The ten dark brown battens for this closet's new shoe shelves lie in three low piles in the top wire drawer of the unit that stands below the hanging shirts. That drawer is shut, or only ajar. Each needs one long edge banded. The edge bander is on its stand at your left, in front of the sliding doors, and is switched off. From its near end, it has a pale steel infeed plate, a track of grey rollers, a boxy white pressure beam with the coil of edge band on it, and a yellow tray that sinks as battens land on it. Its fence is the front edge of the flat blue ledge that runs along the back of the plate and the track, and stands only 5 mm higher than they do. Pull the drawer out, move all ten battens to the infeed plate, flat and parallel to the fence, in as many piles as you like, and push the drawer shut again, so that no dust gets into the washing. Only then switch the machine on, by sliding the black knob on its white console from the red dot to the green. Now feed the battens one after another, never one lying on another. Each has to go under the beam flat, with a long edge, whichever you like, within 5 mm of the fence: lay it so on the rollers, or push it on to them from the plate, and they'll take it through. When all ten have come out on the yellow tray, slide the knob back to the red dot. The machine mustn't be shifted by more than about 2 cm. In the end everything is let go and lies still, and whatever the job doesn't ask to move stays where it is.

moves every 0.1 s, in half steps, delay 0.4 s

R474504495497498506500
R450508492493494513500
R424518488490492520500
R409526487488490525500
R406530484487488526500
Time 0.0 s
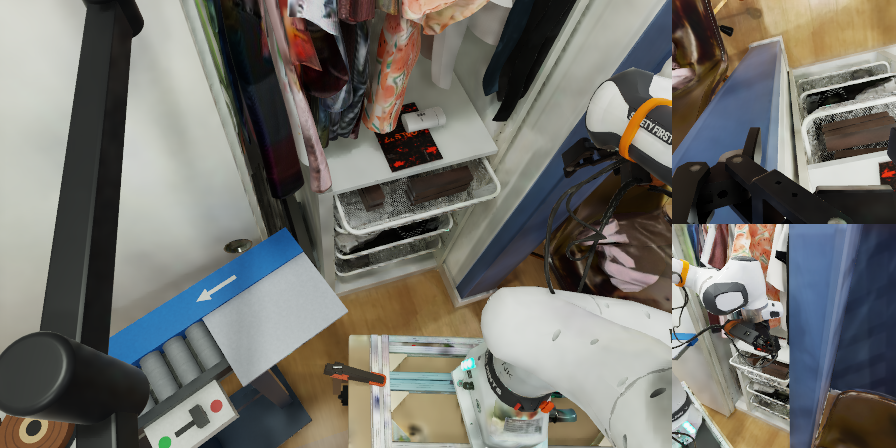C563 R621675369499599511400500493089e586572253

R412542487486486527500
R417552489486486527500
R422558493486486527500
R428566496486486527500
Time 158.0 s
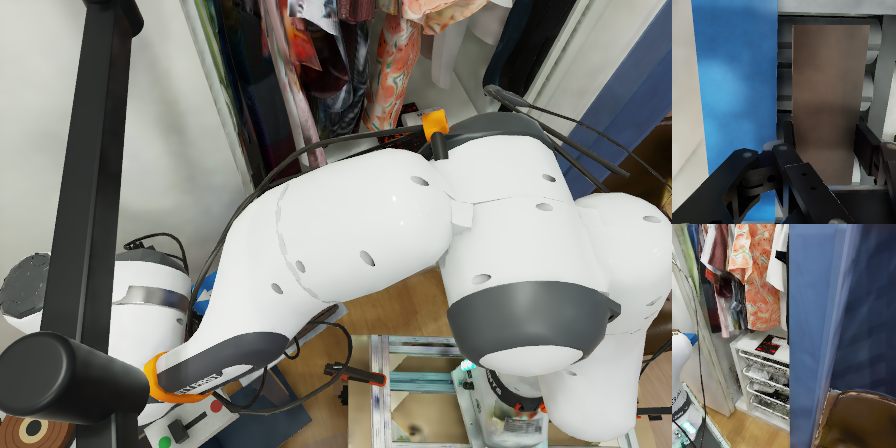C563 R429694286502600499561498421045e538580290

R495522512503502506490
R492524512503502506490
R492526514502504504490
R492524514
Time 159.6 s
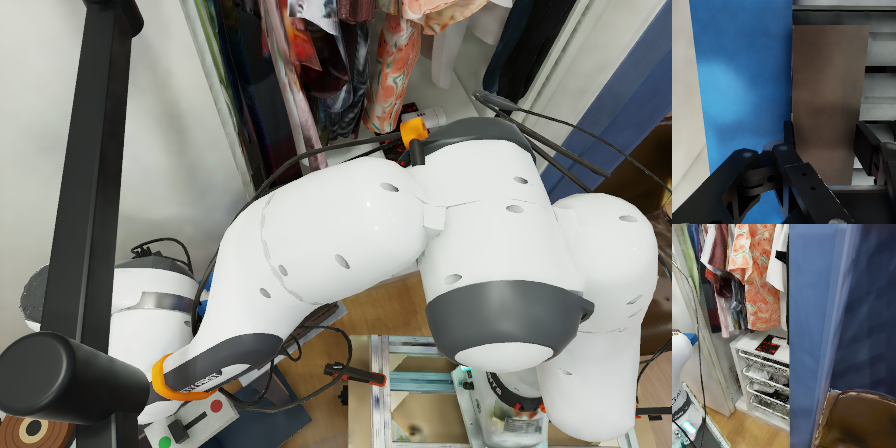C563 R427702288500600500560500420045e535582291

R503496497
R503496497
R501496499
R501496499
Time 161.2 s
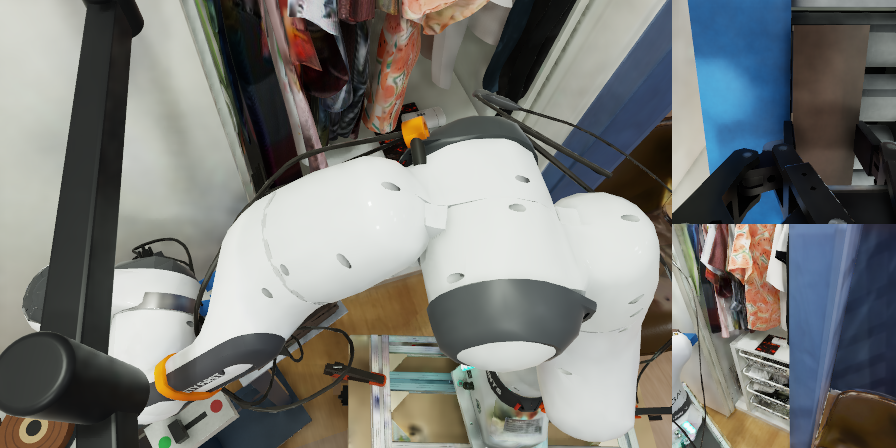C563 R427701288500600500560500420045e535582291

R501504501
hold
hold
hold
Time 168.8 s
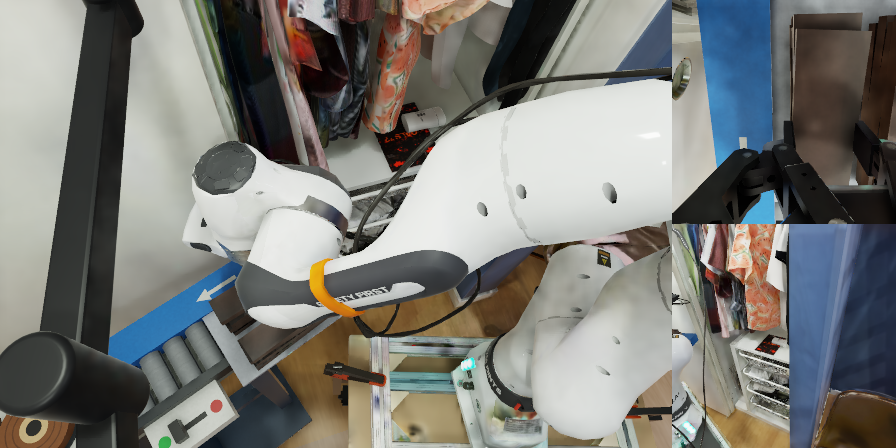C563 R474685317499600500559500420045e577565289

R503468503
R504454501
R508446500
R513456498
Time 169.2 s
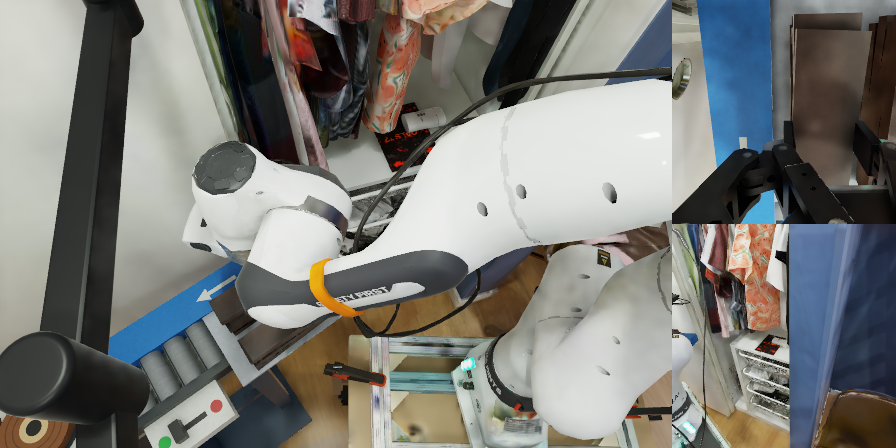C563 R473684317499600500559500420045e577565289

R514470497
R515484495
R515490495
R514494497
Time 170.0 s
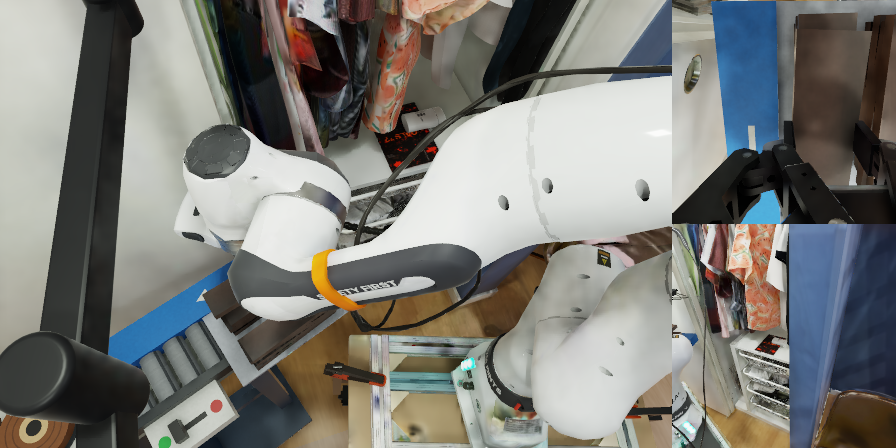C563 R473678318499600500559501419045e580565288

hold
hold
R501504499
hold
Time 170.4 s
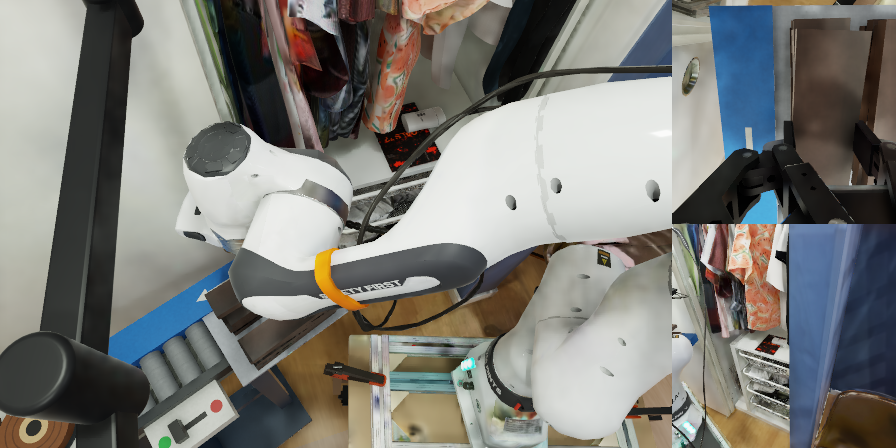C563 R474677318500600500559500419045e581565288

hold
hold
hold
hold
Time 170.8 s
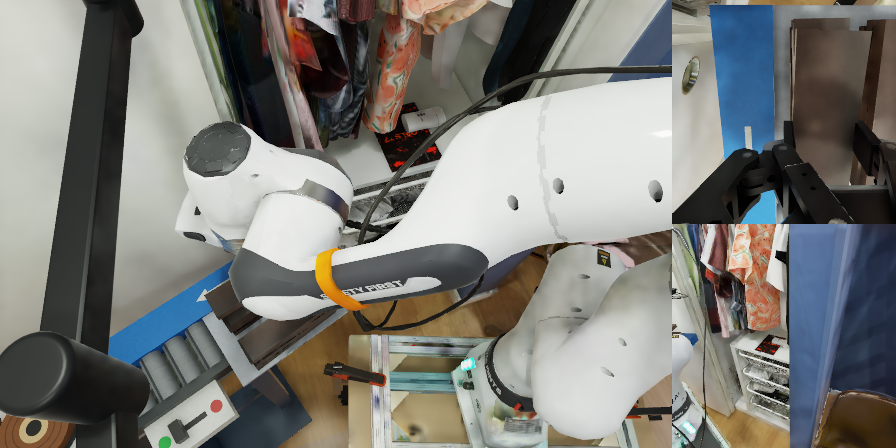C563 R474677317500600500560500420045e581565288

hold
hold
hold
R477500487
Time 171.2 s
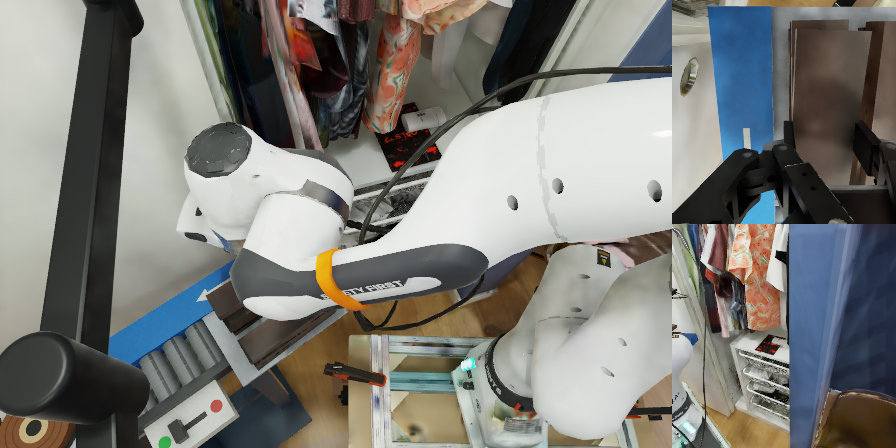C563 R474677317500600500560500420045e581565288

R456500473
R435500459
R413500450
R402504447
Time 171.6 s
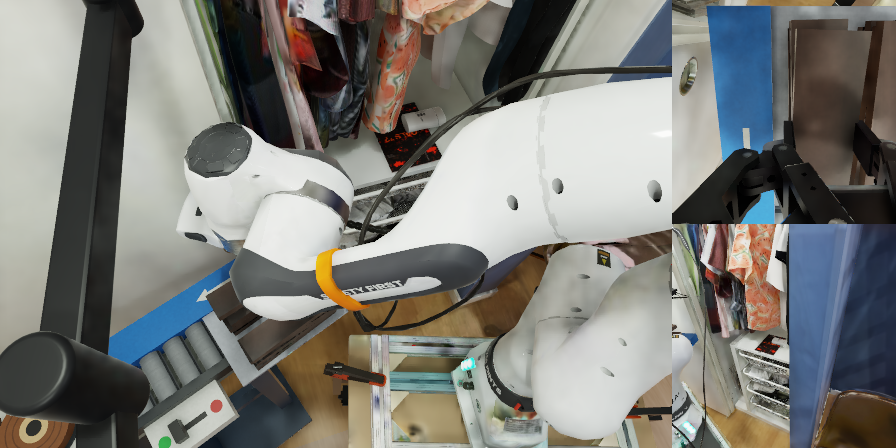C563 R474677317500600500560500420045e581565288

R396506448
R394508446
R397508449501504496490
R397508449501504496490
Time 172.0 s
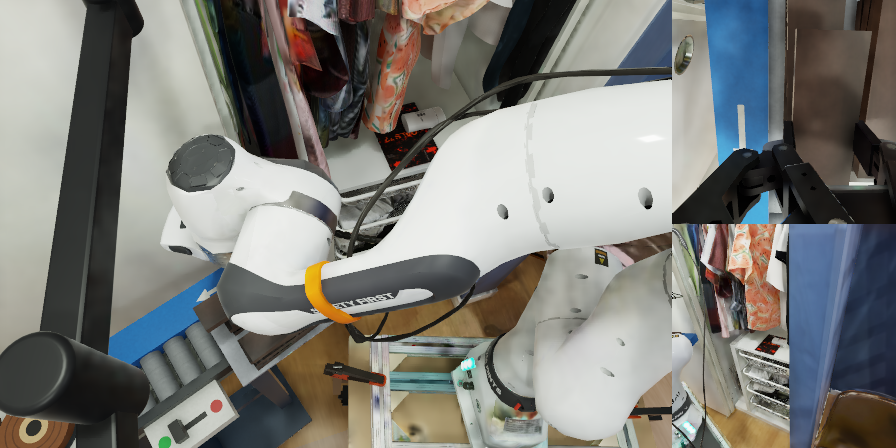C563 R468676311499600500562500421045e578565288

R399506450501504496490
R403506452503506494490
R403506452503506494490
R402506453504504496490
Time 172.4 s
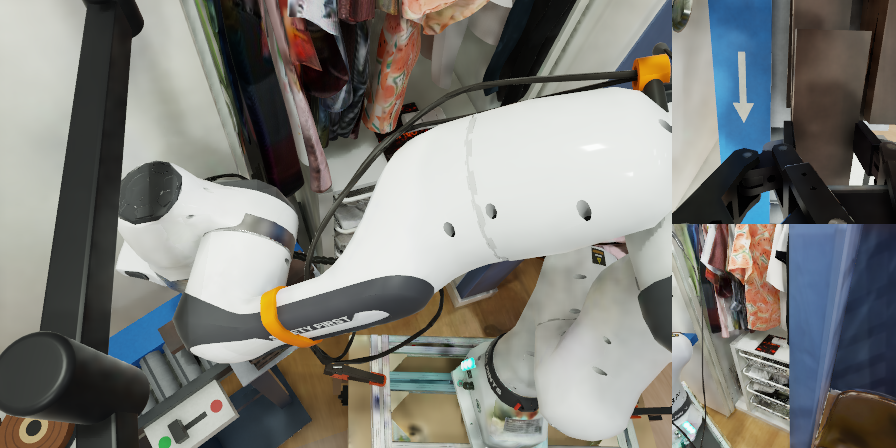C563 R454676302498600499563501422045e567567289

R403508454505504494490
R412524460505504494490
R419542467505506494490
R440564480504506496490
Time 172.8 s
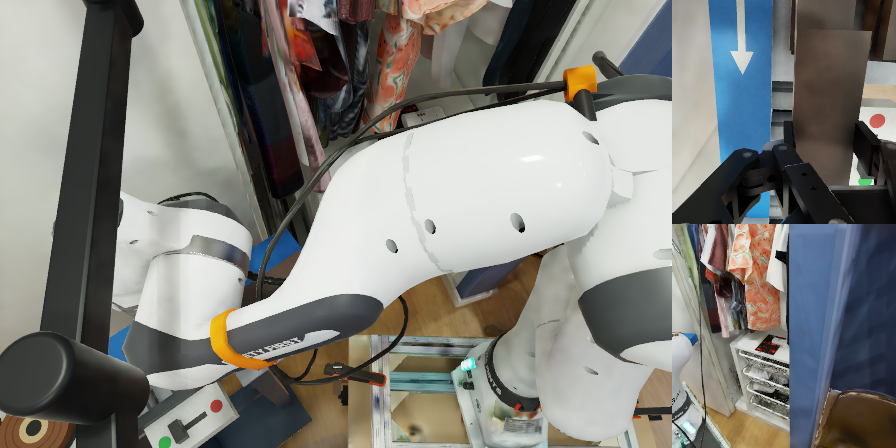C563 R444676294498600498563500422045e558569290

R456580492504506496490
R467584500504506498490
R470580503504506501490
R475564504504506501490
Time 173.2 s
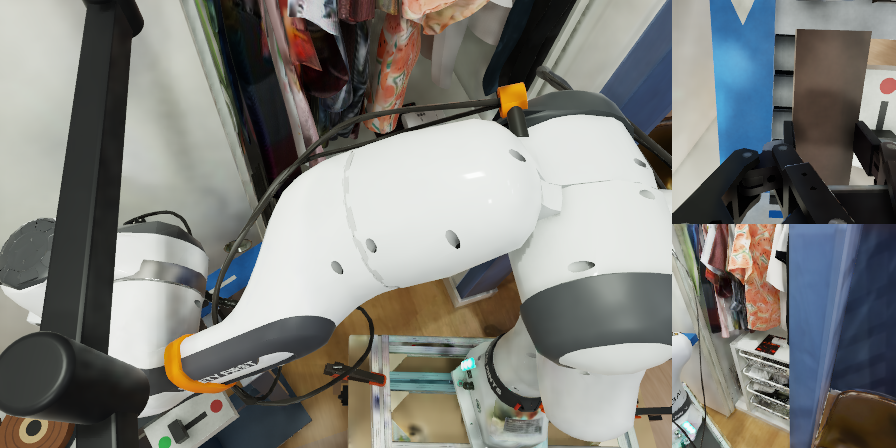C563 R434679287499600498563500423045e549573290

R479554502504506501490
R482544505504506501490
R483538504506506503490
R483534504504504504490
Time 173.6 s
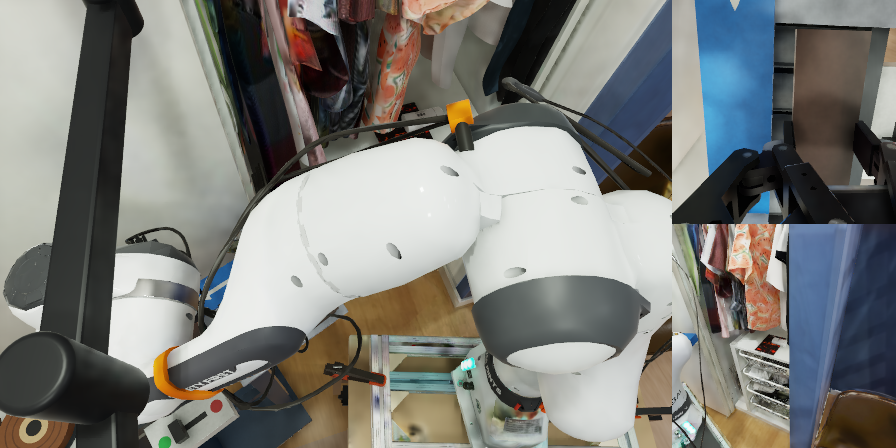C563 R431690286501600498563498423045e542577290

R485526505504504504490
R486524506504504504490
R485524511504504501490
R484526512504506501490
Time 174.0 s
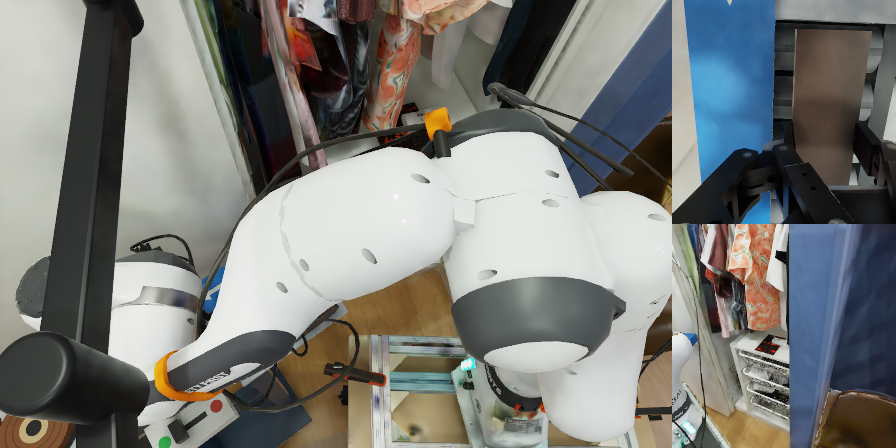C563 R431696286501600498563498422045e538579291

R482528513504506501490
R481524515504506504490
R481518512504504504490
R482514511504504504490
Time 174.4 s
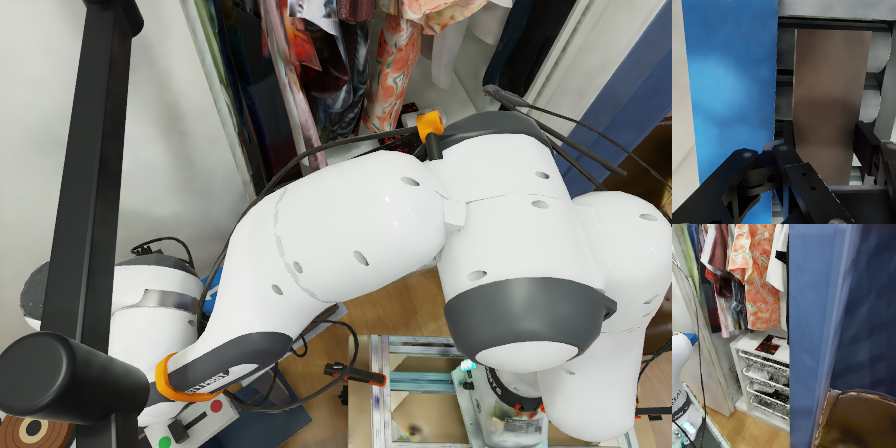C563 R430699286501600498563498422045e537580291

R483510509504504501490
R485510508504504501490
R485510508504504501490
R485508505
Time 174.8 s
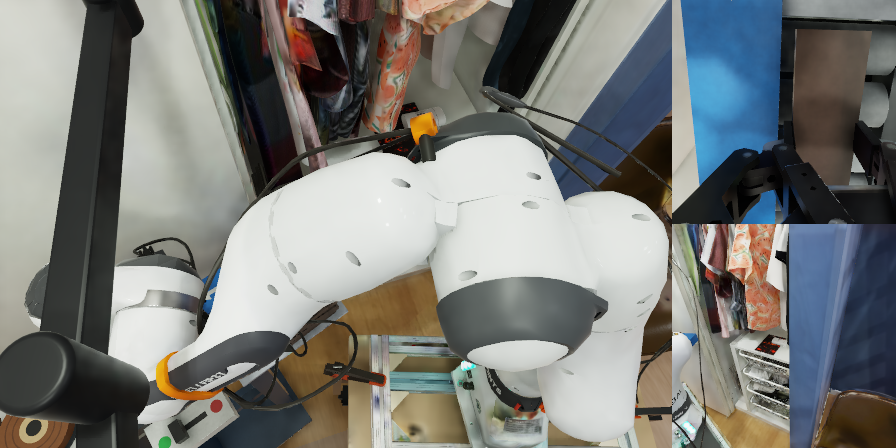C563 R430700287501600498563498422045e536581291

R487506502
R490504499
R494500497
R497498497
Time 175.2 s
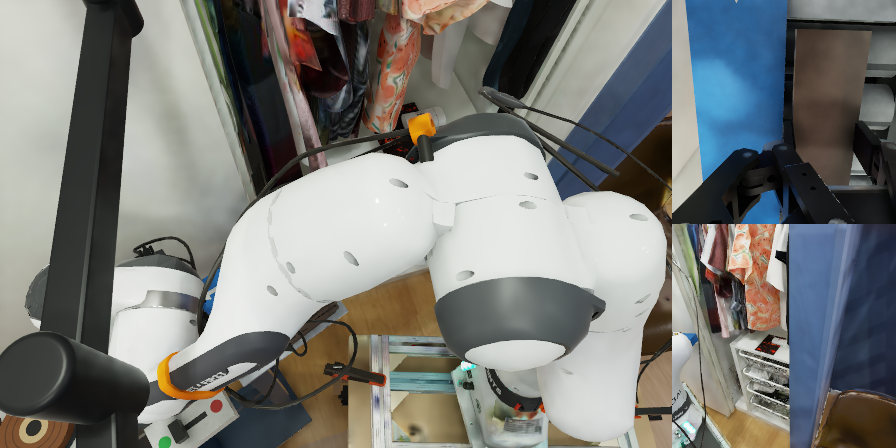C563 R429701288501600500562499422045e536581291

hold
hold
hold
R504500501
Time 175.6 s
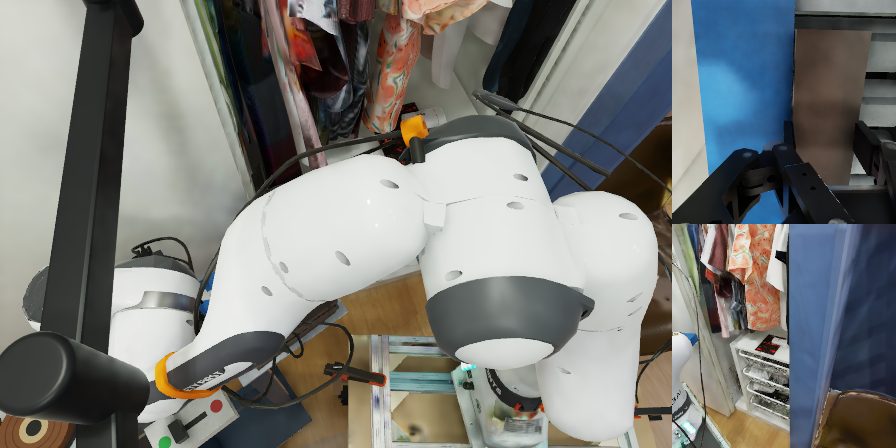C563 R428702288500600500561500421045e535582292

R504500501
R504500501
R504500501
R504500501
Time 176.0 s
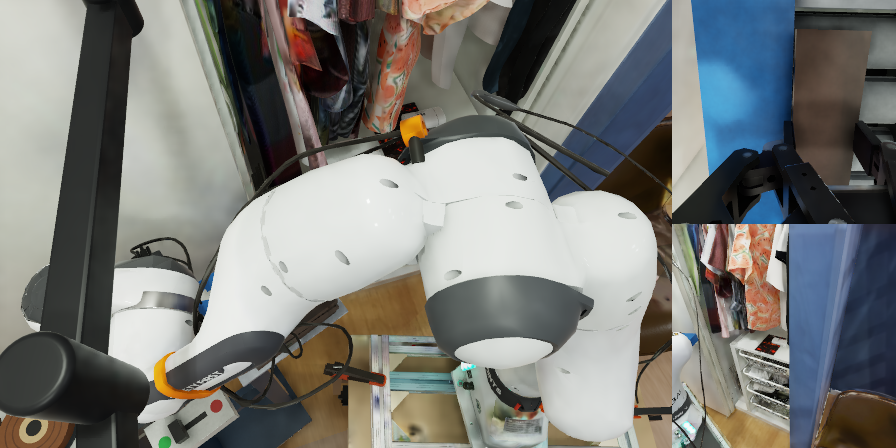C563 R427702288500600500561500421045e535582292

R504500501
R504500501
R504500501
R504500501
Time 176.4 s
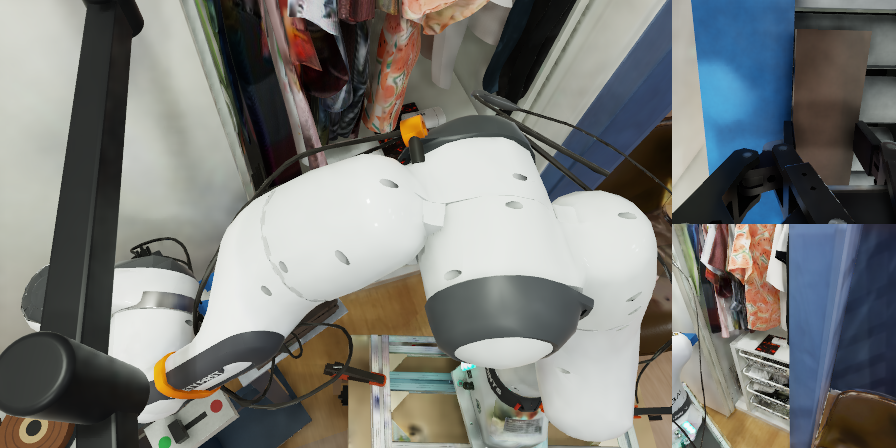C563 R427702288500600500561500421045e535582292

R504500501
R504500501
R504500501500500500523
R504500501500500500523
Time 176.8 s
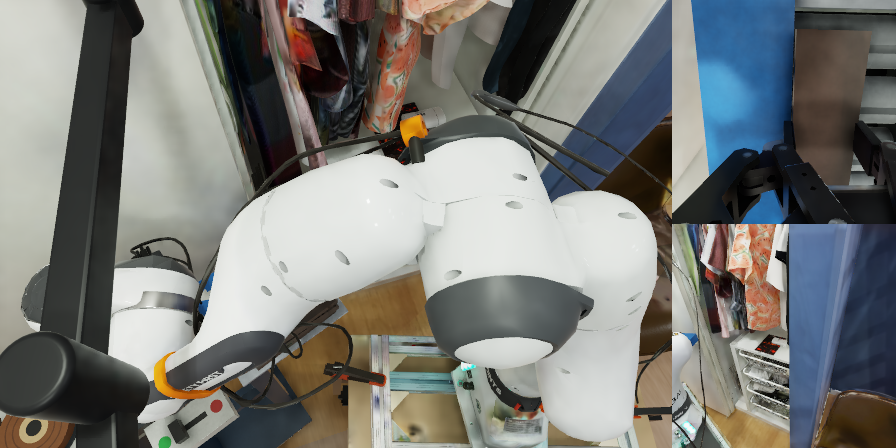C563 R427702288500600500561500421045e535582292

R503498500500500500523
R504498498500500500516
R503498497500500500507
R503498497
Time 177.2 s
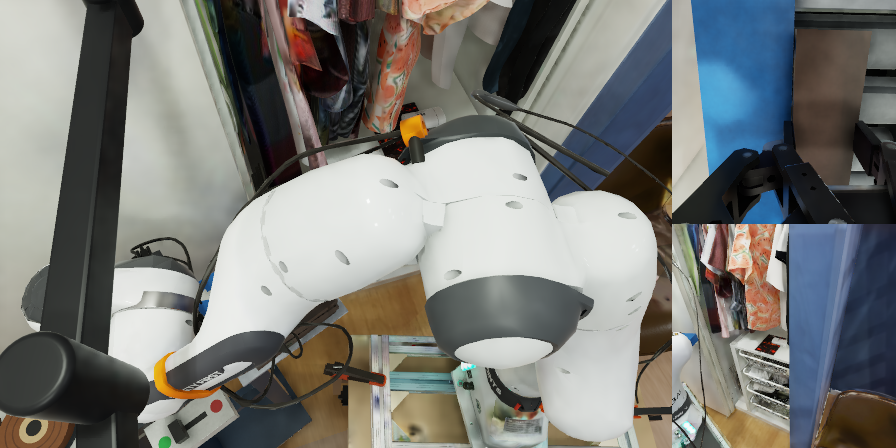C563 R427702288500600500561500421052e535582292

R503498497
R503498497
R503498497
hold
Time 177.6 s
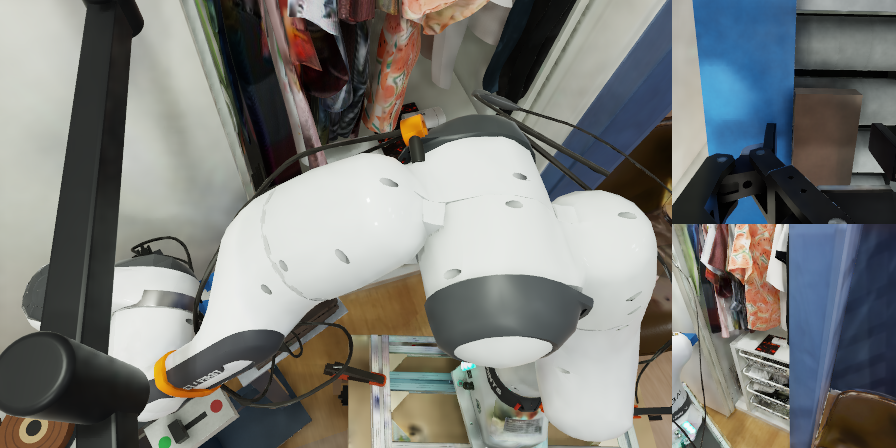C563 R427702289500600500561500421069e535582292

hold
hold
hold
hold
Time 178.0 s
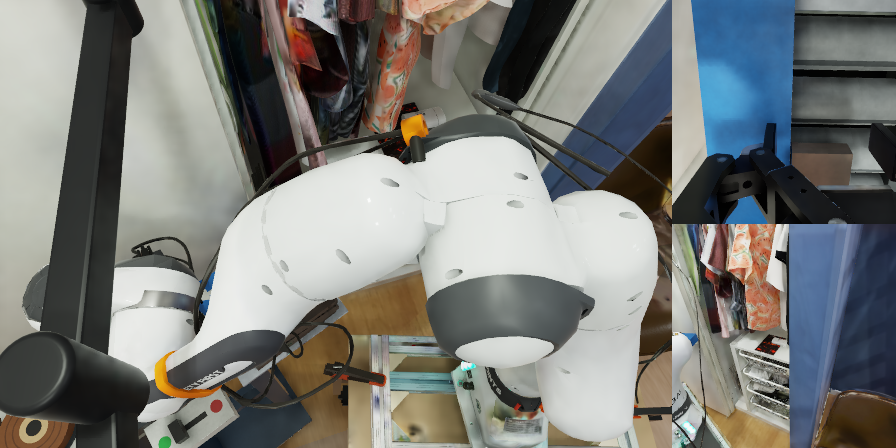C563 R428702288500600500561500421069e535582292

R500478497
R503454494
R517430505
R533414514
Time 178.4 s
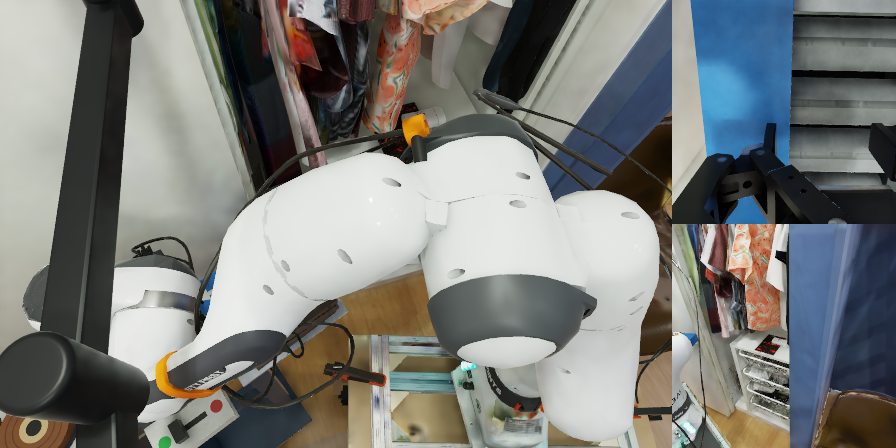C563 R428701288500600500561500421069e535582292

R553408525
R572410534
R589434533
R600458530
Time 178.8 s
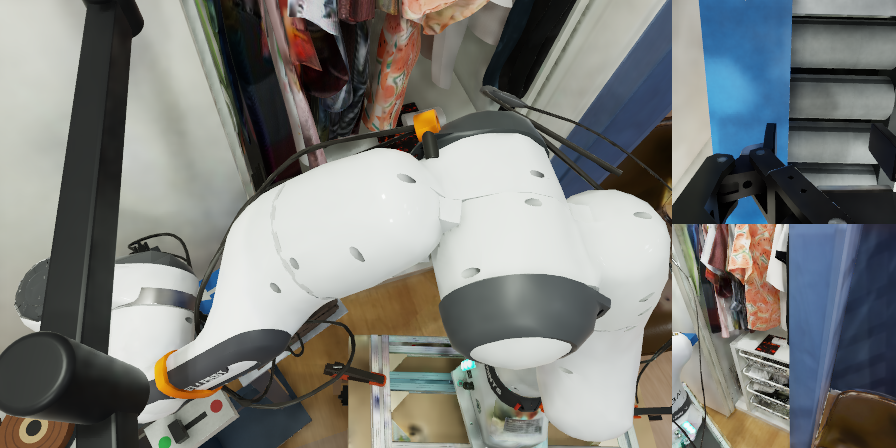C563 R428696288500600501561501421069e538580291

R604478525496496499500
R606492521496496499500
R604500517494496500500
R598504517494496503500
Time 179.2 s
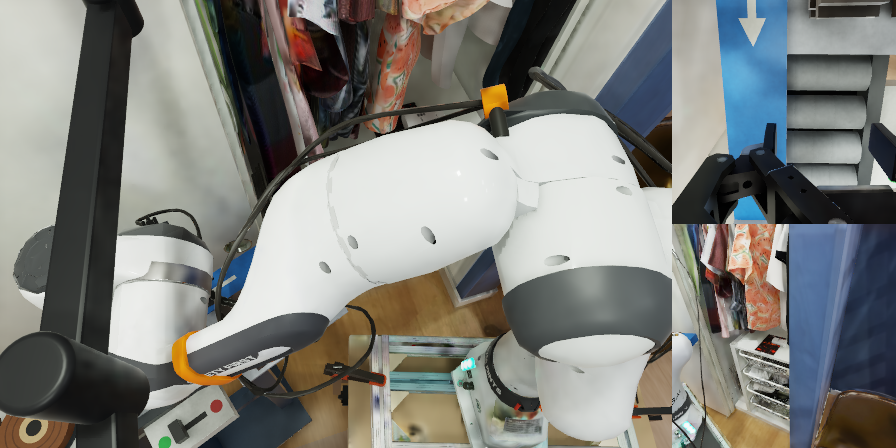C563 R437683293500600502560502420069e549573291

R597506519495496506500
R596506520496496507500
R594504519496496507500
R591502519496496507500
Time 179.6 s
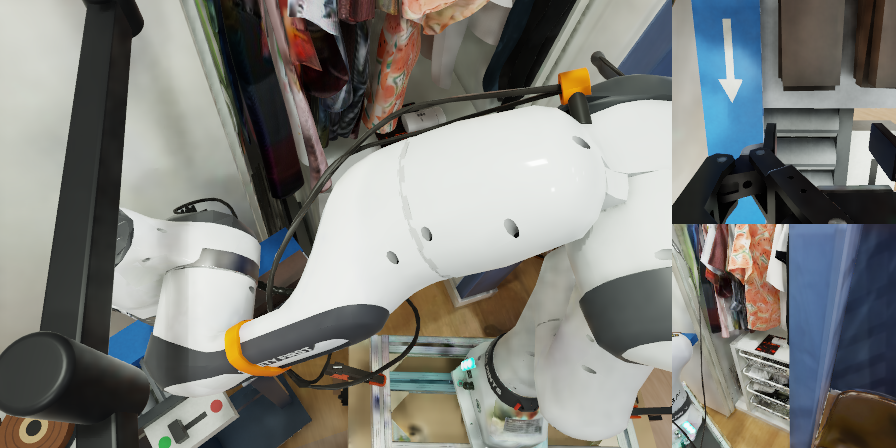C563 R452682297503600502560500420069e561569289

R583502516496496507500
R571500517496496507500
R557500515496498507500
R539498511496498507500
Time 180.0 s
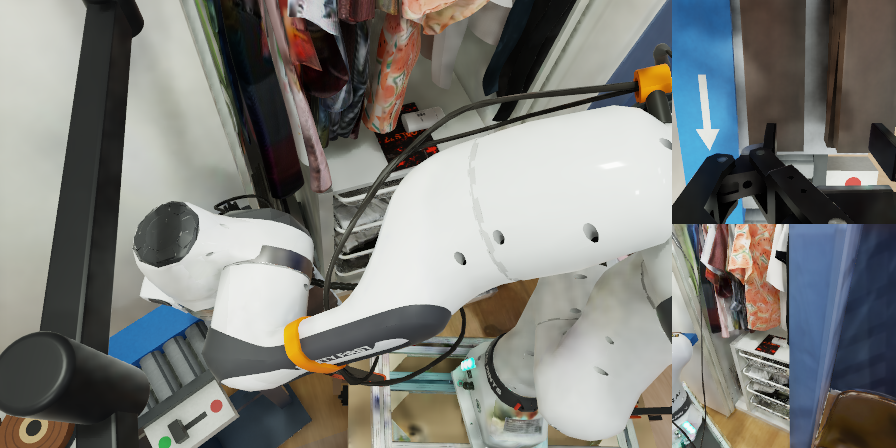C563 R469684300503600502560500420069e574566287

R527498509496496507500
R519498506495496506500
R514498505495496506500
R510498507495496506500
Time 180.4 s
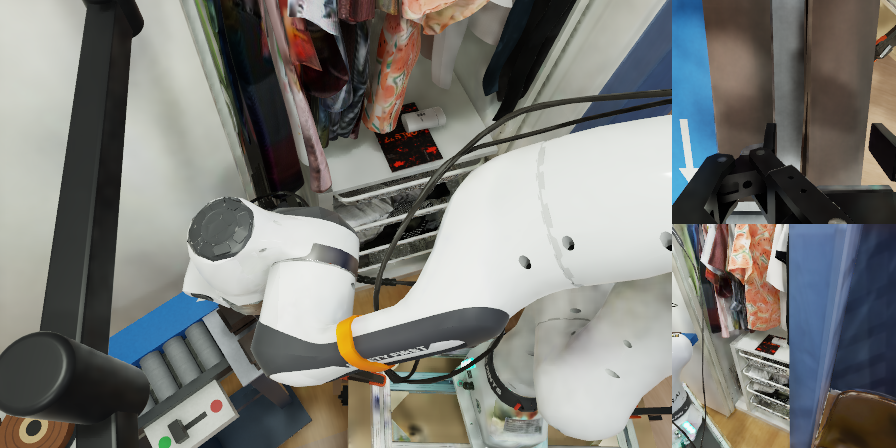C563 R480684302503600503560500420069e584565285

R509498508495496506500
R507498507495498506500
R507496507496498507500
R503496506496498507500
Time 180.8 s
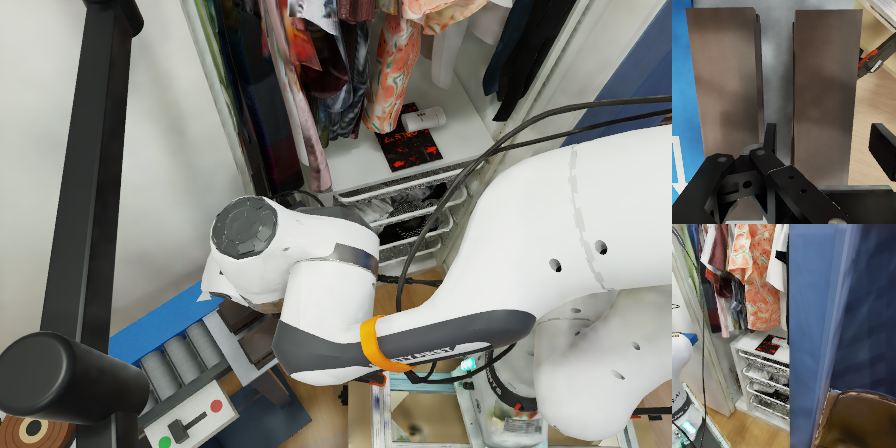C563 R484685302503600502560500420069e588565284

R497496506496496507500
R492496506495496506500
R487496505495496506500
R486496503495496506500
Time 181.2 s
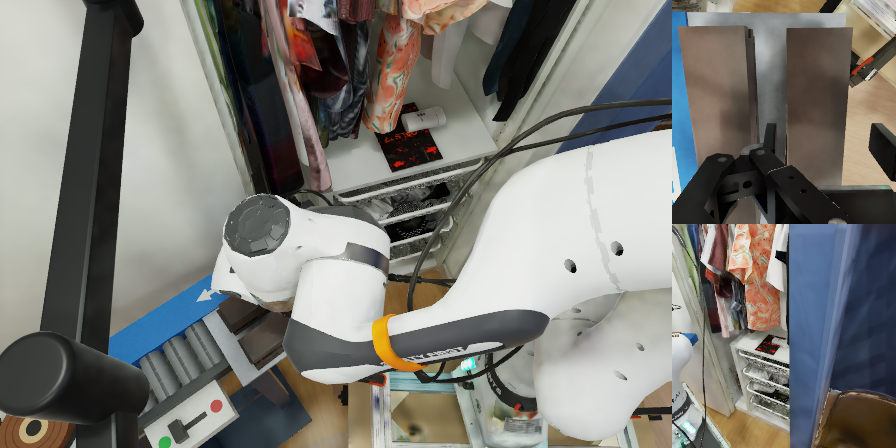C563 R488685303503600502560500420069e591565284

R486496503495496506500
R487496505496498504500
R492498503
R496498502
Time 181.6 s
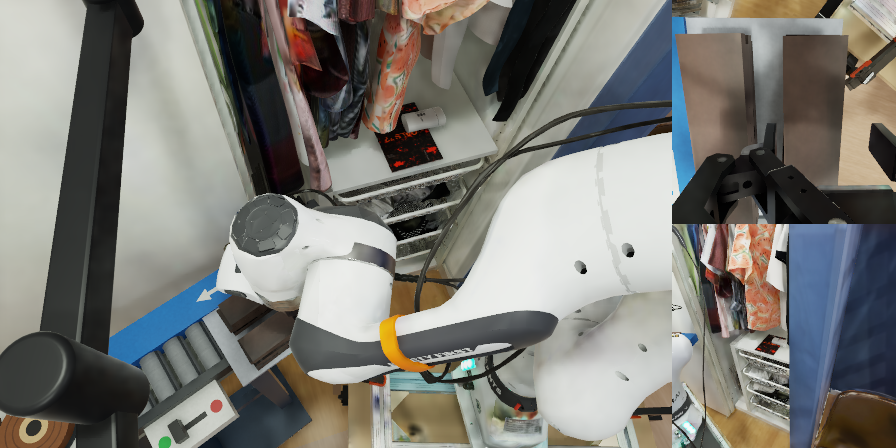C563 R488685303502600502560500420069e592565283

R496500499
hold
hold
hold
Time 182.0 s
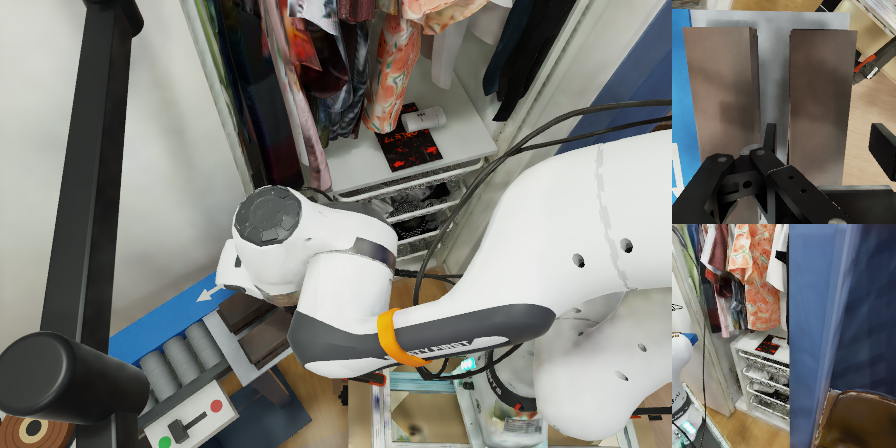C563 R487684303500600500561500421069e592565283

hold
hold
R499518499
R497538500
